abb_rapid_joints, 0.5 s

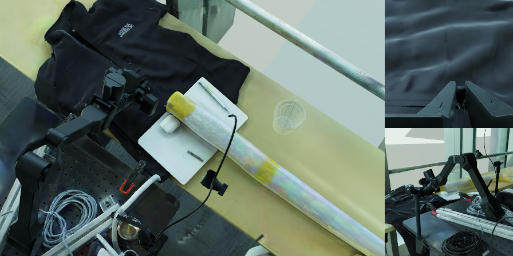R joints 5 128 75 18 5 3, 575 39 50, 83 -1 -56, -1 -100 1, 6. Camera 224 -410 1405, 23 17 -96, 59 -81 0
MoveAbsJ [5.4,127.5,75.5,17.7,5.0,2.9], vmax, fine, tool0;
g_MoveTo 6.1;

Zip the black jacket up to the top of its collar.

MoveAbsJ [8.5,128.1,77.0,16.7,5.4,3.2], vmax, fine, tool0;
g_MoveTo 0.0;
